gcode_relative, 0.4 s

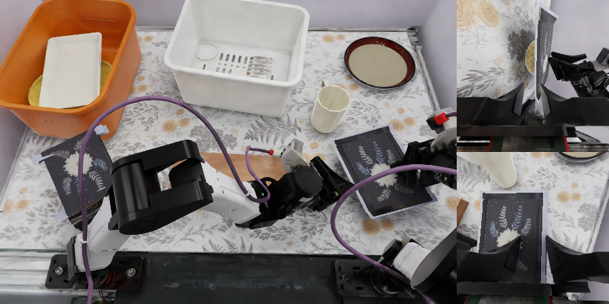R 248 -379 80, 76 30 -57, 34 -94 -5, 52. L 186 -236 63, 53 -76 -38, 11 -38 92, 35. Camera -118 8 775, 48 2 -88, 3 -100 -1

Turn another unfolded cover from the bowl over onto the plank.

T1 G91 G1 X-3.6 Y11.6 Z-0.5 A0.4 B-1.0 C4.1 S35.2
T2 G91 G1 X0.0 Y0.0 Z0.0 A0.0 B0.0 C0.0 S35.8
